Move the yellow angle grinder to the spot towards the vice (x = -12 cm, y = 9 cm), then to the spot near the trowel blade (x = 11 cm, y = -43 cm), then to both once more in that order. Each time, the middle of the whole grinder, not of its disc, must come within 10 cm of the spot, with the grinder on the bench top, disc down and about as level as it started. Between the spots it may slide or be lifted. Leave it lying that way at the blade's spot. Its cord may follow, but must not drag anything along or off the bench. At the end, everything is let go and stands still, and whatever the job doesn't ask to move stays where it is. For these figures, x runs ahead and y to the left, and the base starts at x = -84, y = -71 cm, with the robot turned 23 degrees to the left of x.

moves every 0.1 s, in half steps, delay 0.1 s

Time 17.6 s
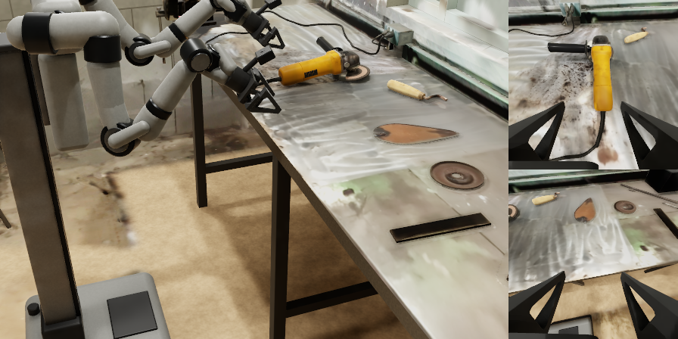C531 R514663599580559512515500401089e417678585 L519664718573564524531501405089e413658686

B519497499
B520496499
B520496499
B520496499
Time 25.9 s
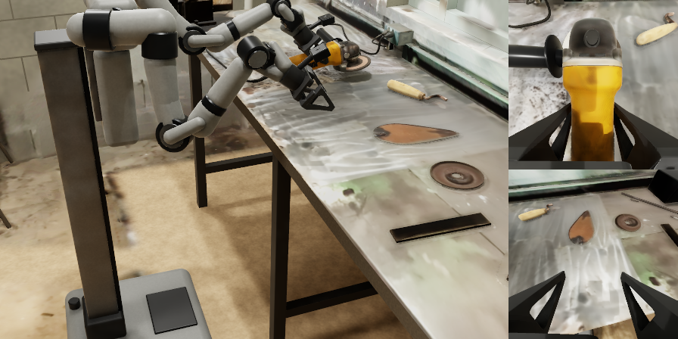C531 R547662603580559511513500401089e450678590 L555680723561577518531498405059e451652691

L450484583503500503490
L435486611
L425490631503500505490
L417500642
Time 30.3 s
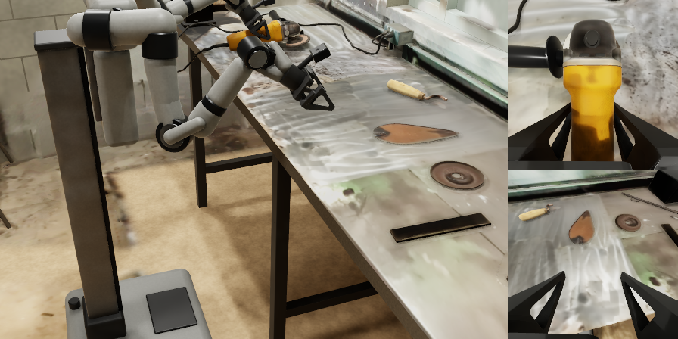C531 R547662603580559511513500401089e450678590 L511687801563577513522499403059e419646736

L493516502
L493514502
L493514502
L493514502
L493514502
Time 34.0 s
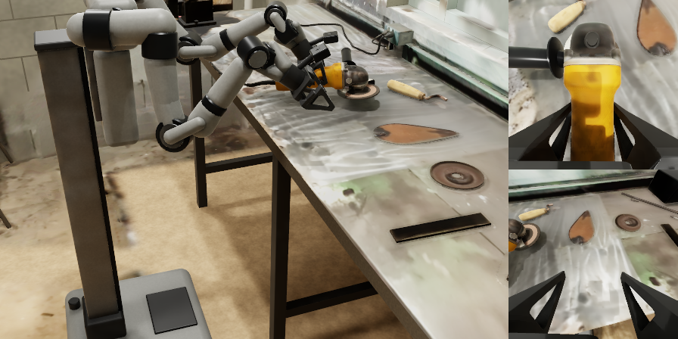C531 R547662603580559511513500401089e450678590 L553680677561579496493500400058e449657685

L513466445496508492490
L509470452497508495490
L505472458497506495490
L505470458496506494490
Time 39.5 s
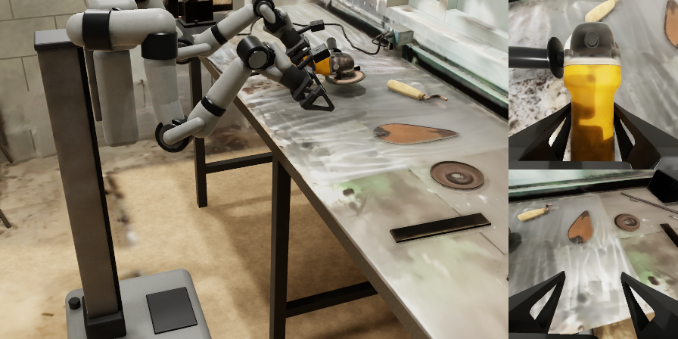C531 R547662602580559510513500401089e449678590 L545679705562578497498497400058e441661701

L460476647505488497490
L458474652508486496490
L460470651508488494490
L461466649508488494490e454466580
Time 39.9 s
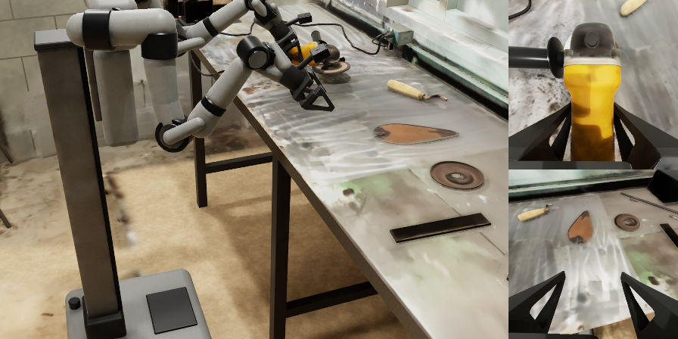C531 R547662602580559510513500401089e449678590 L537680729561579500505497400058e434660714

L457468648508488496490
L453470655507486498490
L450468665509484497490
L447464666509484497490
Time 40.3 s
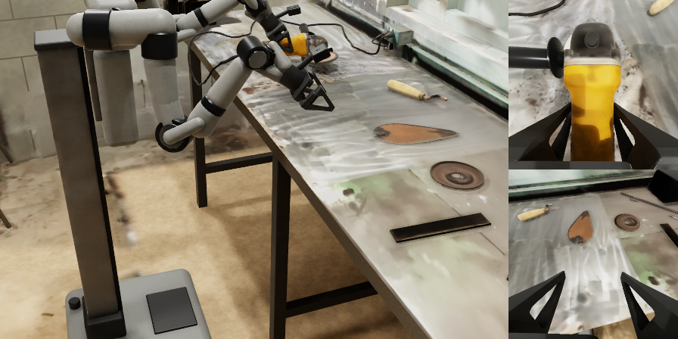C531 R547662602580559510513500401089e449678590 L529681751562579502509495401058e426656726

L447462661509486497490
L445458659508486496490
L447454655508486494490
L448448651510486495490
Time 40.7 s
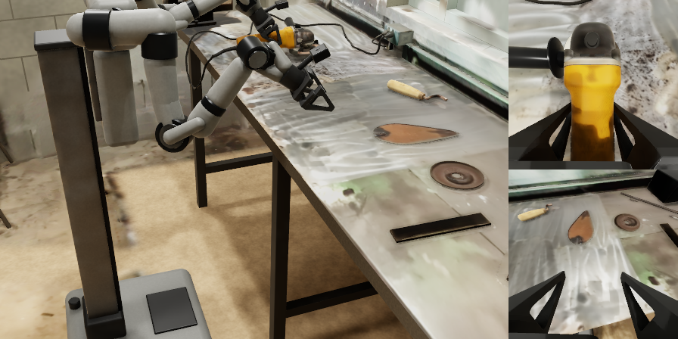C531 R547662602580559510513500401089e449678590 L520683776561579506516496401058e420650734

L454444632510488495490
L459442615510488495490
L471440592508490494490
L478438575508492494490
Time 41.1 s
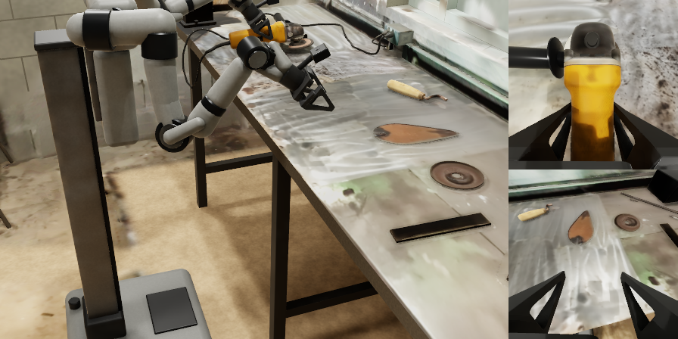C531 R547662602580559510513500401089e449678590 L513684793560579509520496402058e418644738

L484438556510494495490
L488438544510494495490
L490442539510494495490
L490442539510494495490
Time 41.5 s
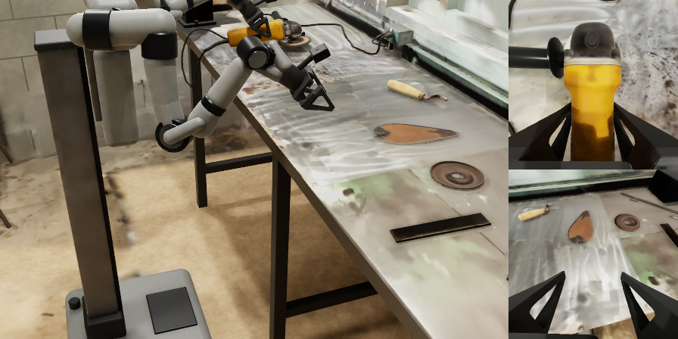C531 R547662602580559510513500401089e449678590 L512684796560579509521496402058e418642739

L490442537508496494490
L490442537508496494490
L493448536508494494490
L497462522508496496490
L499482508
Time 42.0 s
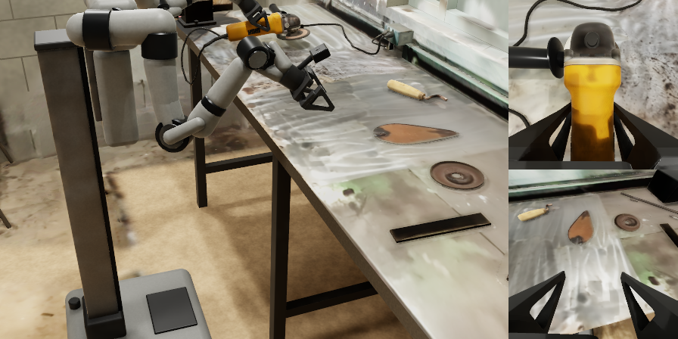C531 R547662602580559510513500401089e449678590 L511678801562577513523498403058e417641739

hold
L496508501
L496508501
L496528501
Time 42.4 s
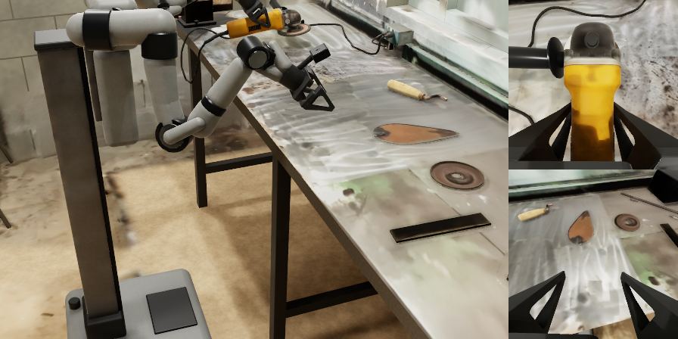C531 R547662602580559510513500401089e449678590 L511676801562577514523500403058e417640740

L498542499
L498546499
L498540499
L499526502
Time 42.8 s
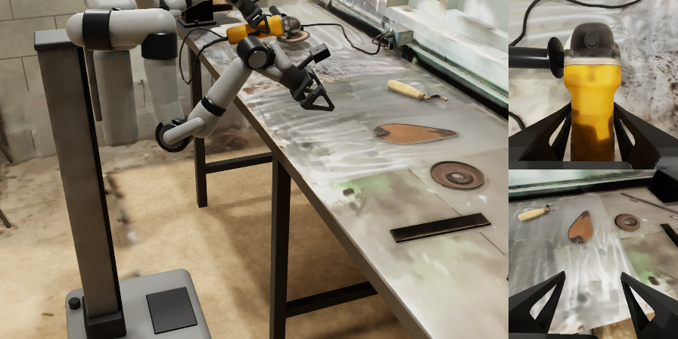C531 R547662602580559510513500401089e449678590 L510683800562577513523498403058e417642739

L503514503
L504506501
L502508501
L501510503
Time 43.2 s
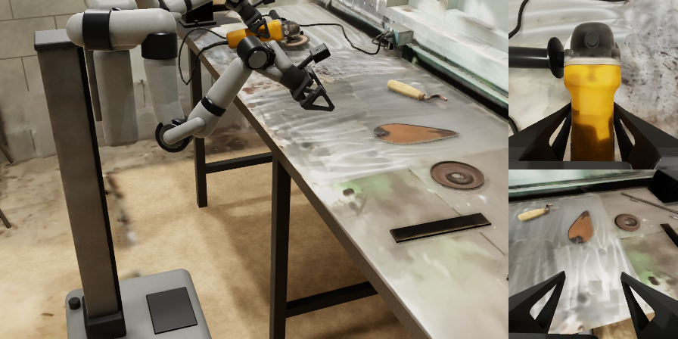C531 R547662602580559510513500401089e449678590 L510686800562577513523498403058e417644738

L501512503
L499512502
L500512500
L502514501
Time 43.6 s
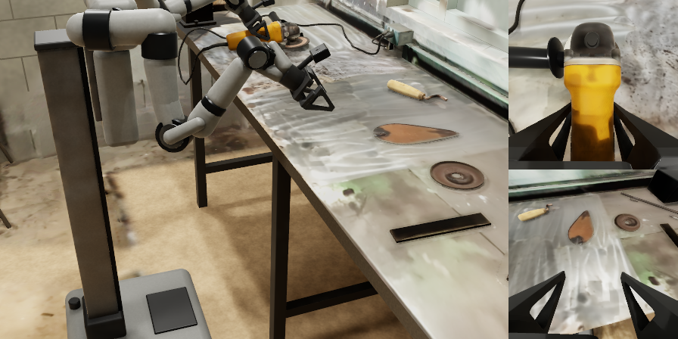C531 R547662602580559510513500401089e449678590 L510688801562577513523499403058e417644738

L500512500
L498512499
L498510499
L498512499
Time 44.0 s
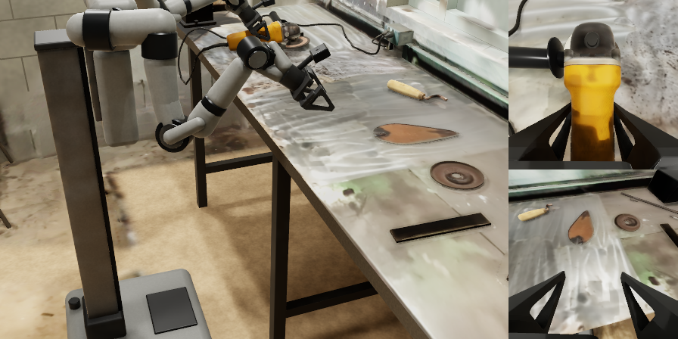C531 R547662602580559510513500401089e450678590 L511688801563577514523499403058e417645738

L498512499
L498510499
L497510497
L496510499
L496492499
L496472499
L496454499
L499440502
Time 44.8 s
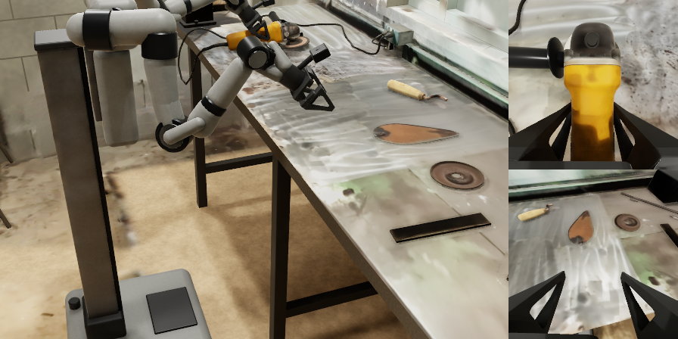C531 R547662602580559511513500401089e450678590 L510687801561578514524499403058e417644738

L512438489
L526442472501506496490
L538454439500508494490
L543462417501508496490
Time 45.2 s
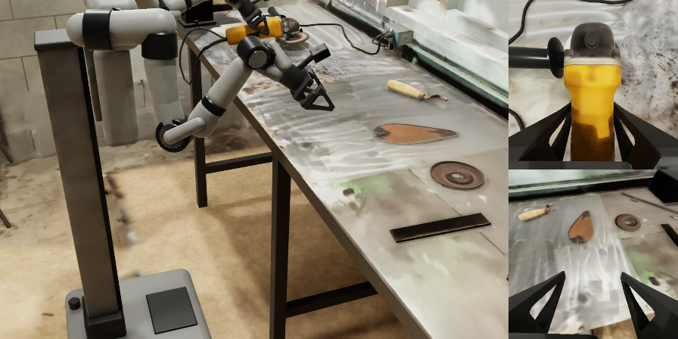C531 R547662603580559511513500401089e450678590 L510682798561578514523499403058e417644738

L555470387499510496490
L558476374499512497490
L558482365499514497490
L557486363499512497490
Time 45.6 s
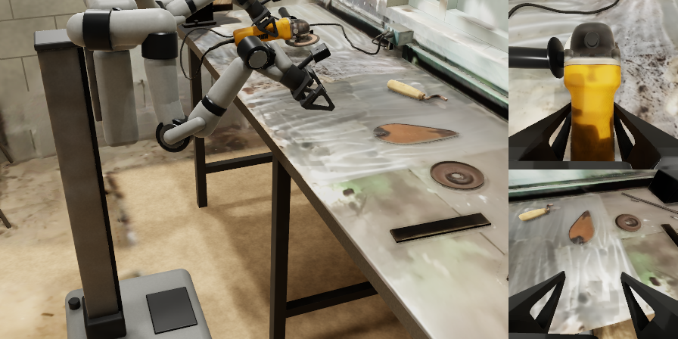C531 R547662603580559511513500401089e450678590 L519678779562578511518500402058e419649734

L556486365499512497490
L554486364499512497490
L555486362499512497490
L556482360499512496490
